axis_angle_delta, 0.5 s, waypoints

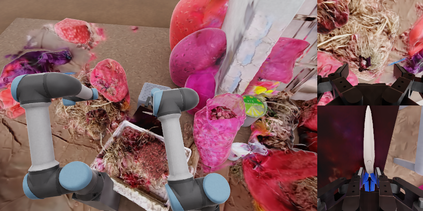R 641 6 329, 0 0 -100, 98 -20 0, 22. L 694 657 497, 42 27 -87, 1 95 30, 85. Camera -171 -45 1630, 57 2 -82, 8 -100 3

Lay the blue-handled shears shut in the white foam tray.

right position: -0.4 -0.1 13.3; rotation: -0.02 0.01 1.00 5.2; gripper: 0.0
left position: 0.0 0.0 0.0; gripper: 8.5
